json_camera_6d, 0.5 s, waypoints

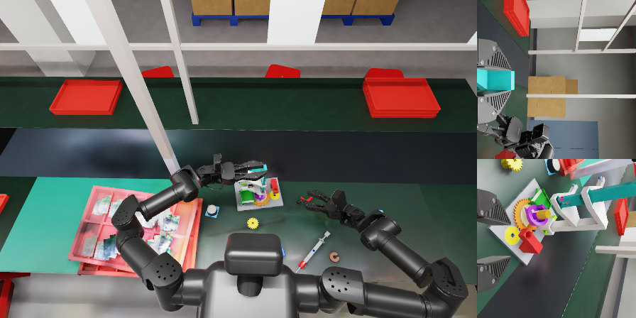R 315 179 1222, -62 -19 76, 67 -64 39, 43. L 102 44 1104, 99 -12 6, 13 84 -52, 26. Camera 1319, -2 -53 -85
{"right": {"position": [0.315, 0.179, 1.222], "rotation": [-0.412, -0.747, -0.522, 0.667, -0.638, 0.386], "gripper": 0.043}, "left": {"position": [0.102, 0.044, 1.104], "rotation": [-0.014, -0.525, -0.851, 0.130, 0.843, -0.522], "gripper": 0.026}}

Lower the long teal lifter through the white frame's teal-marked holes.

{"right": {"position": [0.315, 0.179, 1.222], "rotation": [-0.411, -0.747, -0.522, 0.667, -0.637, 0.386], "gripper": 0.044}, "left": {"position": [0.102, 0.050, 1.112], "rotation": [-0.015, -0.525, -0.851, 0.127, 0.843, -0.523], "gripper": 0.000}}
